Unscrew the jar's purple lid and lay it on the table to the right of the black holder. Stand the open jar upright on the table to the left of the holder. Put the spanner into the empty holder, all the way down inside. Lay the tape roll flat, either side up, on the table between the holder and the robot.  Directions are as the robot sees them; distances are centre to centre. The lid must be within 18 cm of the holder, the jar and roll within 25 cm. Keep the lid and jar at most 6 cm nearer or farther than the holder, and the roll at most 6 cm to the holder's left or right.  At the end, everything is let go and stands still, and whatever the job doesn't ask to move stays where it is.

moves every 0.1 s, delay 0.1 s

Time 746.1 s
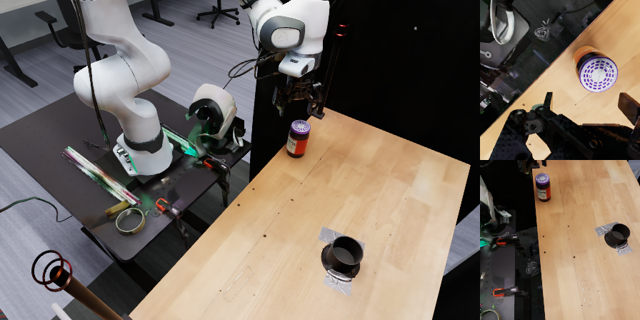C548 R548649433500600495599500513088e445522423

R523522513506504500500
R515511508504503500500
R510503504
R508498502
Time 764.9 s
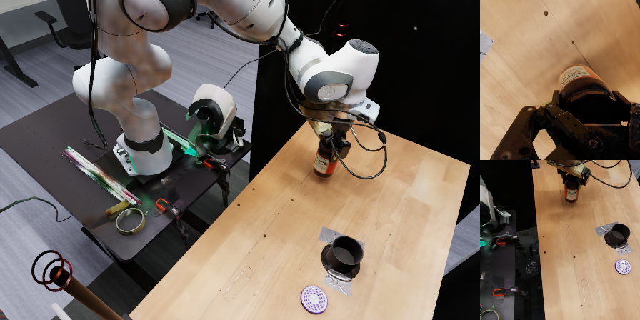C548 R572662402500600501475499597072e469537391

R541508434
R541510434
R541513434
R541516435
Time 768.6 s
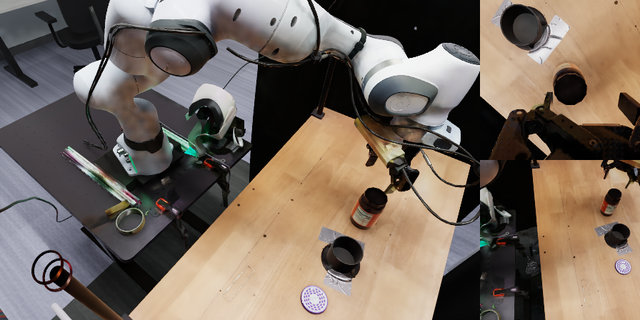C548 R588643369493600500480498598088e477548384

R411502547501513511495
R407512547500514511495
R407519545500515511488
R409522544499515510491
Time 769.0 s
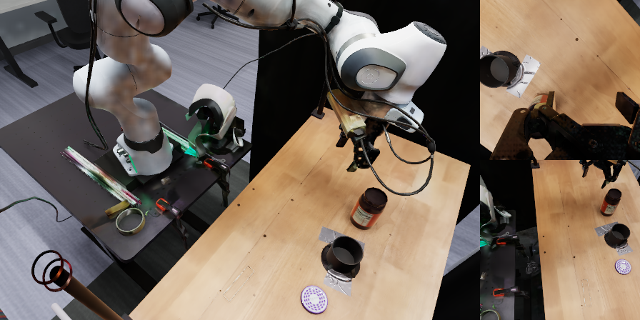C548 R565644384480598503492496600081e467536392

R413525543499515509485
R416528542498515508491
R419530542498515507485
R420532541498515507491
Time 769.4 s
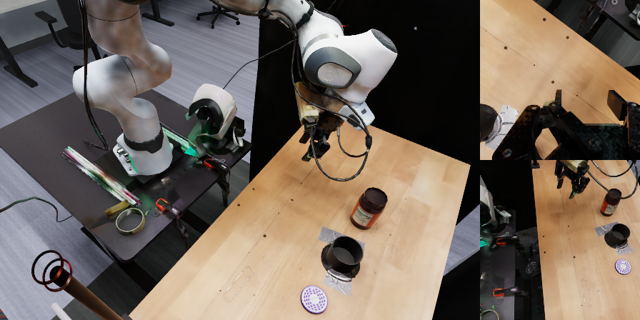C548 R545650396469595505504496600064e460529400

R422534540498515506485
R424535540498515506491
R426537540498513505486
R427538540498512503493
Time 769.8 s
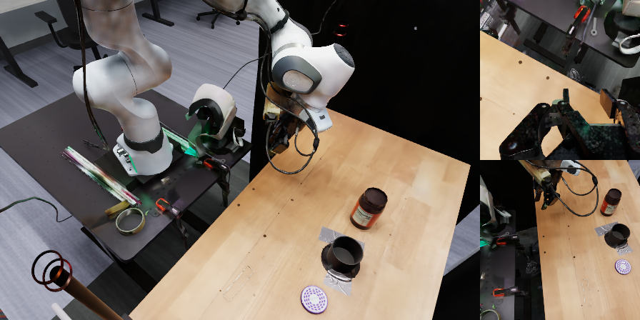C548 R520661410459591509518498598046e454525409

R428539540498509501495
R429540538498506499500
R436537532497504497500
R444534527497503496500
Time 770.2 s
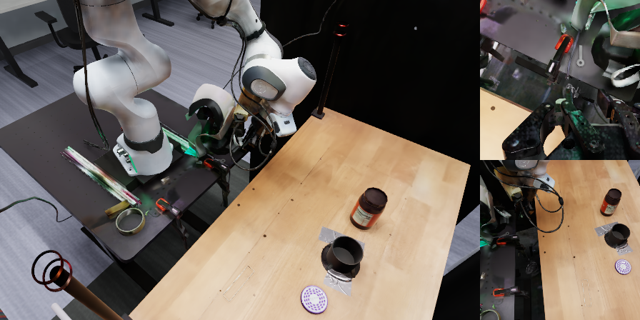C548 R502671422456589512522498597040e450524415

R458527518497503496500
R470521511497503496500
R483514505498503497500
R492508501499503497500
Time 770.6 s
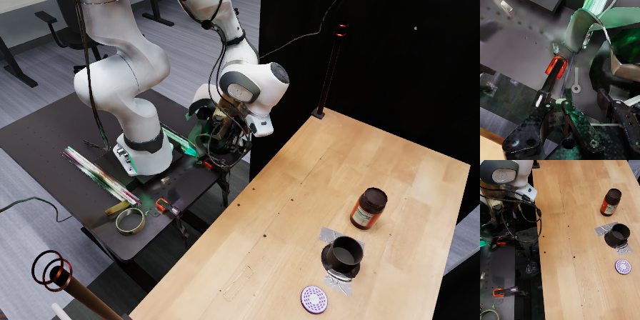C548 R489679428456589510522500598040e448523419

R498505500499504497500
R500503500499504497500
R499503500500503497500
R499503500500503497500
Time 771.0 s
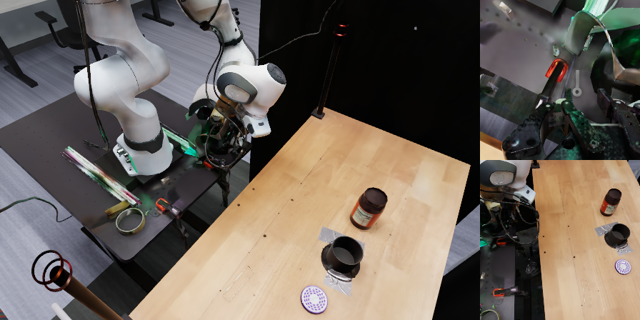C548 R488680429457590510523500597040e448523419

R498503500500502498500
R498501499
hold
hold
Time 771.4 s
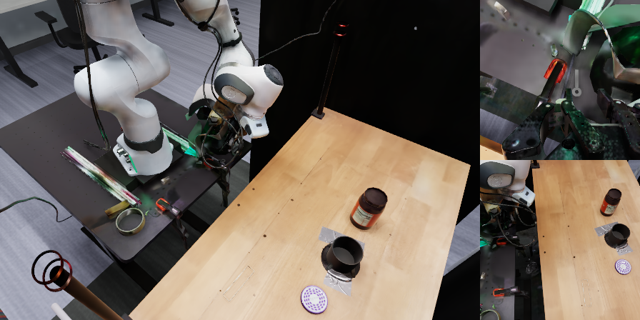C548 R487680429459590511526500597040e448523420

hold
hold
hold
hold
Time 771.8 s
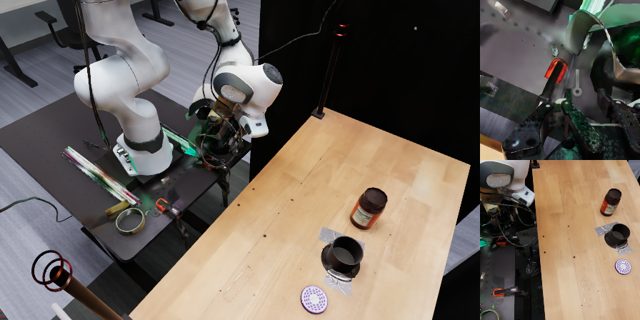C548 R488680428459591511525500597040e447523420

hold
R499511501502501508484
R497521503504501515484
R495529504505502517484
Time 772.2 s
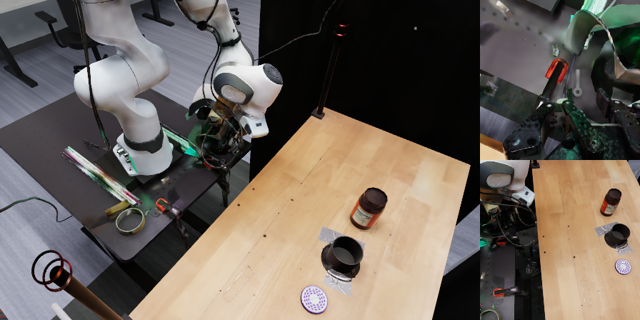C548 R487681427457590509523502597028e451524416

R496533508506504516494
R498529508506505513500
R495525508504504509500
R495521506501503506500
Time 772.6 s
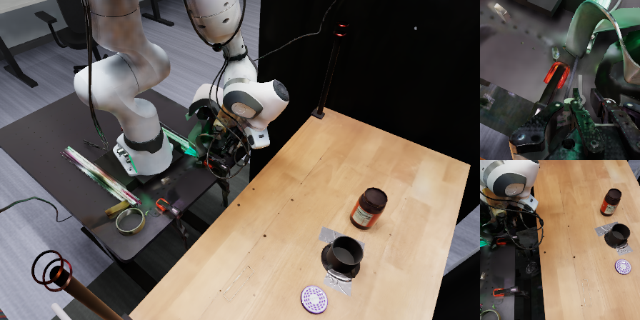C548 R485687429448584514524499597021e461529405

R496516503499502504500
R497515502498501503500
R497514501498501502500
R498513501
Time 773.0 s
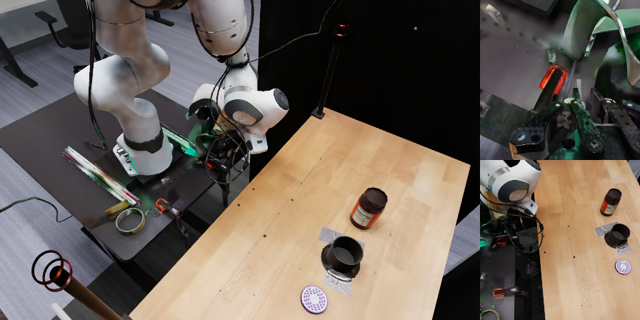C548 R483691430446582516525498597021e466532401

R497514501
R496514500
R496514500498501502500
R495514500498501502500
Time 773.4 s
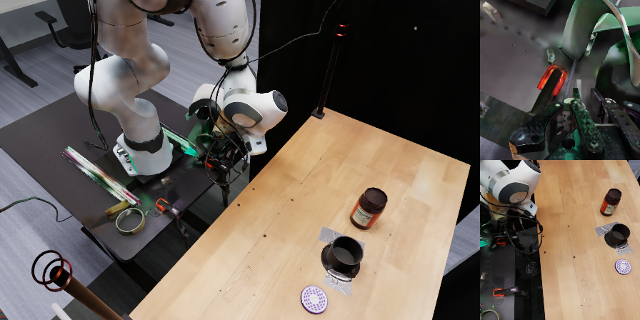C548 R482693431446582516525497597021e467533399

R496512500497501501500
R498510500497501501500
R498509500497501501500
R498508499
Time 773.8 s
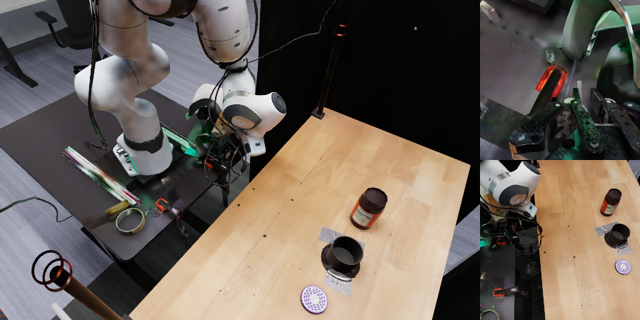C548 R482694431445582516525497597021e469534399

R498507498
R498507498
R499506499
R500505501
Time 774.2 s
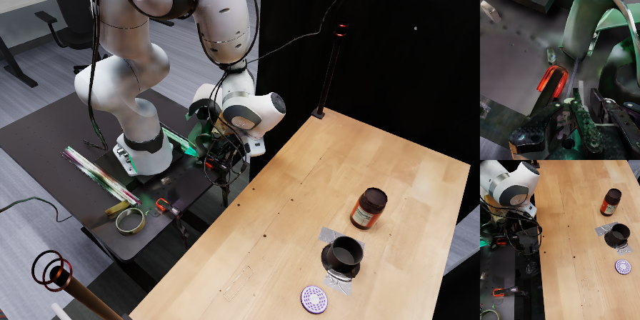C548 R481695430445582515526499597021e469535398

R501503501
R502501501
R502501501
R502501501
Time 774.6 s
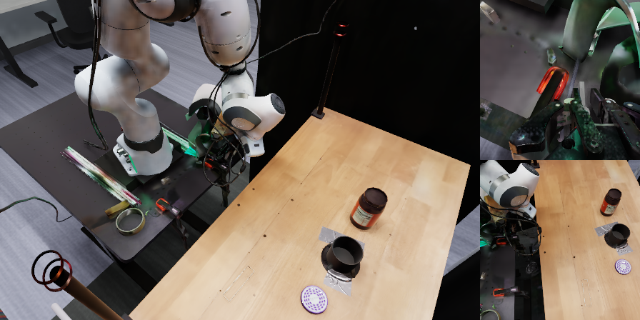C548 R481696431445582515526500597021e470535398

R502501501
R502501501
R502501501
R502501501
R502501501
R502501501
R502501501
R502501501
R502501501501500500479
R502501501501500500479
R502501501501500500482
R502499500501500500492
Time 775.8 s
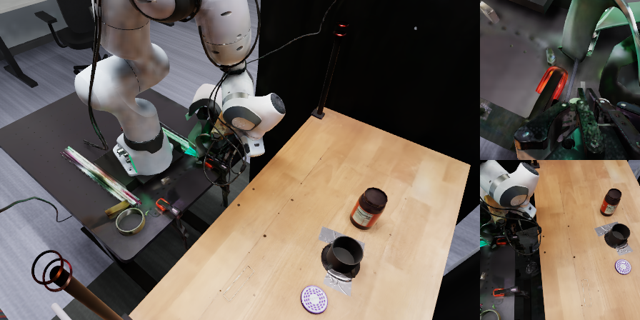C548 R481696431445582515526500597008e470535398

R502499500501500500493
R502499500501500500493
R502499500501500500493
R502499500
R502499500
R502499500
R502499500
R502499500
hold
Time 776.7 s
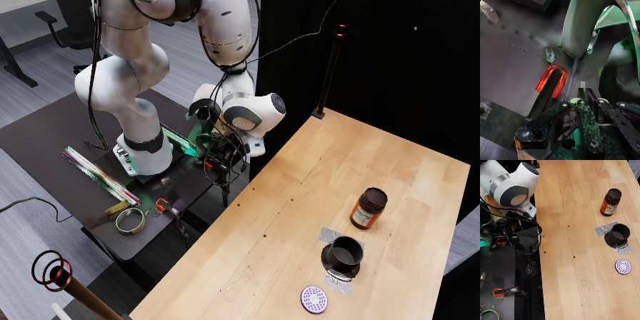C548 R482696431445582515526500597007e470535398

hold
hold
R506488499
R512478497
R516467496
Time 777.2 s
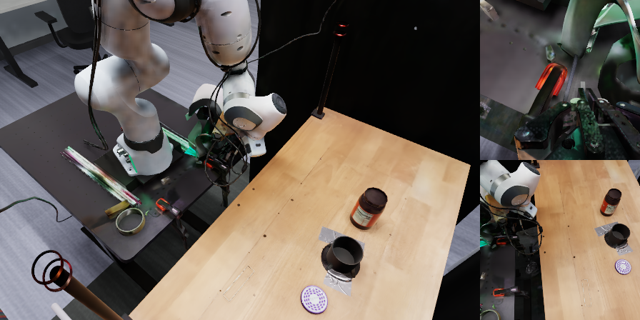C548 R483695431445582516526498596007e469535398

R517458493
R515454491
R512452490496499500493
R505464492496498500493
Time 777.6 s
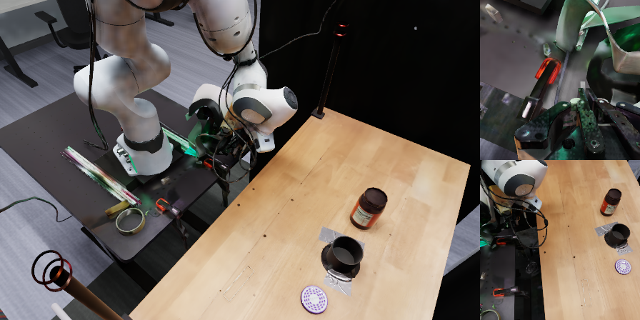C548 R490685430445581519527497596007e464531401

R500475494496498500493
R495486496497499500493
R493491497
R493493498
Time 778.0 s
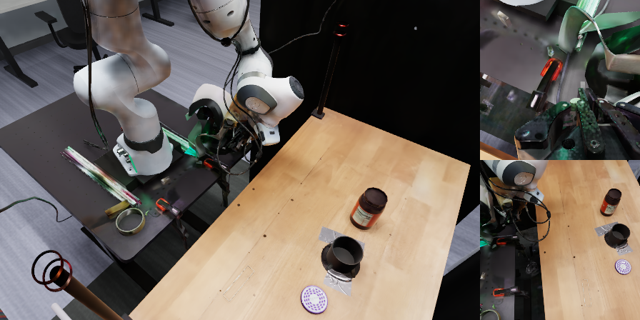C548 R491680429445582516526499596007e460528406

R493494498
R494494498
R495496498
R497497498
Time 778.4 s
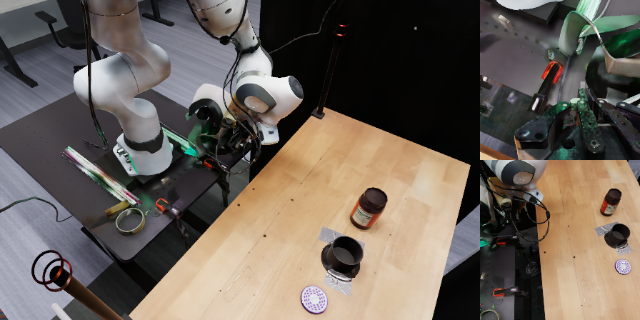C548 R490679429444581516527499596007e459527407

R499498499
hold
hold
R501501502
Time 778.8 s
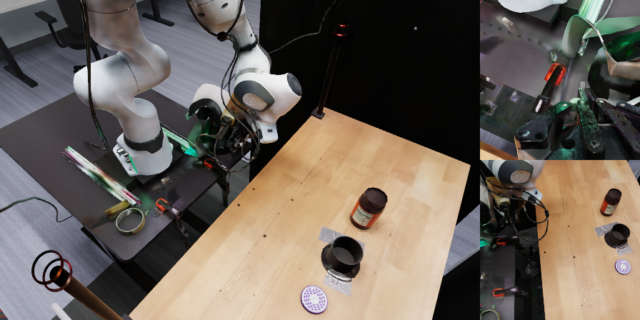C548 R489678428445582515526500597007e457526409

R501502502
R501502502
R501502502
R501502502
R501502502
R501502502
R513495490
R525489477
R541484457501497497493
R553481441501494495493
R558482430501489491493
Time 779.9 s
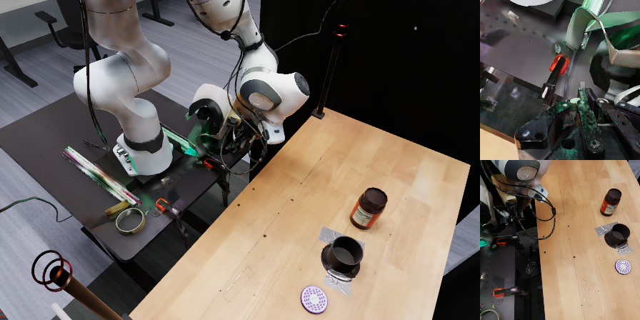C548 R498674421447584514524499597007e457527407

R559484426501486489493
R558486426501483487493
R558488427501482485493
R558489427501480484493
